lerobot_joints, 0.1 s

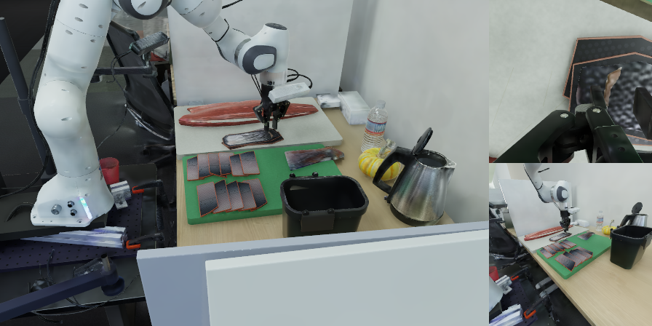R joints 8 25 11 -111 -5 137 -89, 590 204 65, 0 0 -100, -94 -34 0, 29. Camera 285 -944 741, 15 81 -57, 98 -18 0
{"j1.pos": 8.4, "j2.pos": 25.2, "j3.pos": 11.2, "j4.pos": -110.9, "j5.pos": -4.6, "j6.pos": 136.7, "j7.pos": -88.9, "grip.pos": 34}

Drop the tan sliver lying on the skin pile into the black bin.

{"j1.pos": 8.5, "j2.pos": 26.4, "j3.pos": 11.3, "j4.pos": -110.6, "j5.pos": -5.1, "j6.pos": 137.3, "j7.pos": -89.1, "grip.pos": 34}
